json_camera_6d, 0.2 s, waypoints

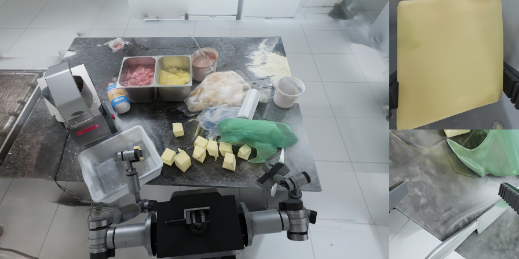R 392 236 1266, -4 -1 100, 76 -65 2, 92. L -374 155 1410, -3 7 100, 99 -12 4, 61. Camera 1313, -3 -55 -83
{"right": {"position": [0.392, 0.236, 1.266], "rotation": [-0.646, -0.763, -0.031, 0.762, -0.647, 0.024], "gripper": 0.092}, "left": {"position": [-0.374, 0.155, 1.410], "rotation": [-0.123, -0.990, 0.063, 0.992, -0.121, 0.036], "gripper": 0.061}}

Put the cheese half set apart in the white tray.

{"right": {"position": [0.392, 0.236, 1.265], "rotation": [-0.646, -0.763, -0.032, 0.762, -0.647, 0.023], "gripper": 0.092}, "left": {"position": [-0.374, 0.159, 1.412], "rotation": [-0.118, -0.991, 0.063, 0.993, -0.116, 0.037], "gripper": 0.022}}
